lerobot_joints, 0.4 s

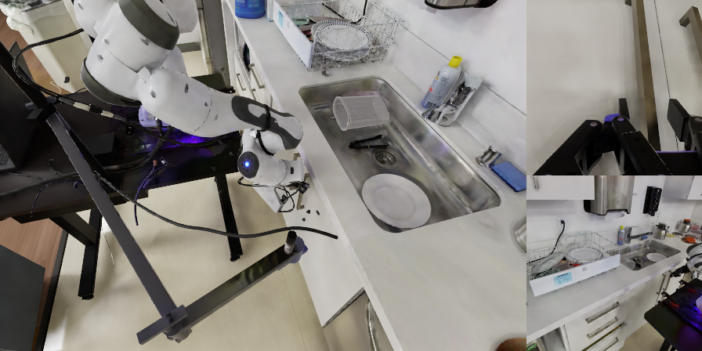R joints -105 70 44 -127 24 180 -129, 332 385 -124, -24 62 -75, -93 -36 0, 42. Camera 861 95 655, -60 16 -78, 26 97 0
{"j1.pos": -104.6, "j2.pos": 70.4, "j3.pos": 43.7, "j4.pos": -126.5, "j5.pos": 23.5, "j6.pos": 179.5, "j7.pos": -128.9, "grip.pos": 48}

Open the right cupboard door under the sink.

{"j1.pos": -102.4, "j2.pos": 70.4, "j3.pos": 42.3, "j4.pos": -125.2, "j5.pos": 23.7, "j6.pos": 179.4, "j7.pos": -128.3, "grip.pos": 47}
